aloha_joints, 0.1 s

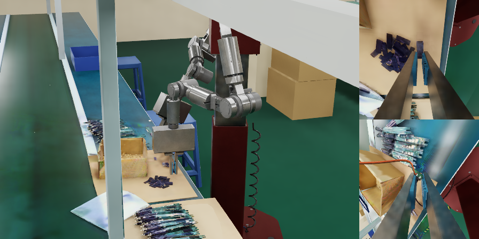R joints 124 -94 -14 75 6 -65 -19, 264 -15 62, 43 22 -87, -70 -53 -48, 8. L joints -78 -74 144 -109 0 89 22, 196 275 43, 0 -1 -100, -98 -22 0, 8. Torso joints 272. Base. Camera 131 1939 845, 2 -94 -34, -100 -3 0
[-1.370, -1.298, 2.506, -1.901, 0.004, 1.557, 0.387, 0.10, 2.167, -1.641, -0.246, 1.308, 0.098, -1.126, -0.340, 0.11, 0.272, 0.000, 0.000, 0.000]

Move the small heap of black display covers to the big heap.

[-1.370, -1.298, 2.506, -1.891, 0.004, 1.547, 0.391, 0.07, 2.167, -1.641, -0.246, 1.308, 0.098, -1.126, -0.340, 0.03, 0.272, 0.000, 0.000, 0.000]
